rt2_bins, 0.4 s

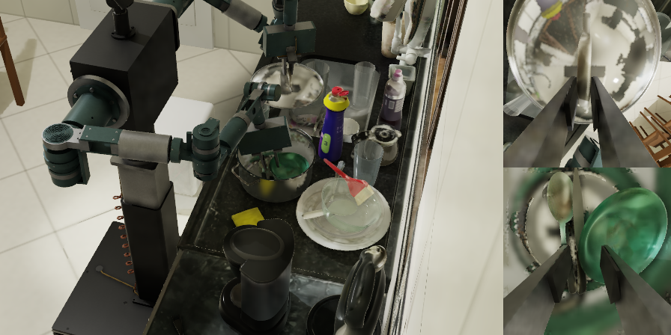R 457 23 61, 21 7 -98, 93 30 22, 31. L 435 296 206, 0 0 -100, -88 -47 0, 13. Base. Head 0 52. Camera 822 -1441 1510, -20 69 -70, 96 28 0

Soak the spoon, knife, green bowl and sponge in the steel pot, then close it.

0 112 122 192 127 128 128 0 128 128 128 128 128 128 255 128 128 128 128 128
